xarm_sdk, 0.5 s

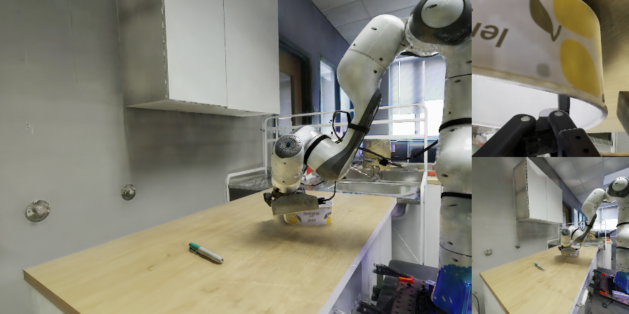R 499 -62 55, 38 -67 -64, 81 57 -11, 42. Camera 69 810 295, 59 -81 -6, -81 -58 -4
arm.set_servo_cartesian([499.0, -62.0, 54.5, -170.4, 49.4, 132.3])
arm.set_gripper_position(401)

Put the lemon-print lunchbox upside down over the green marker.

arm.set_servo_cartesian([497.4, -62.3, 55.7, -170.4, 49.6, 132.3])
arm.set_gripper_position(399)
